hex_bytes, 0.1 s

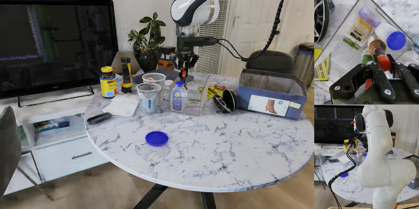R 122 292 865, 0 100 0, -95 0 -32, 23. Camera 460, 0 46 89, 100 -1 0

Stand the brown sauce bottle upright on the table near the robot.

8008008007FC7FE7F9FFE
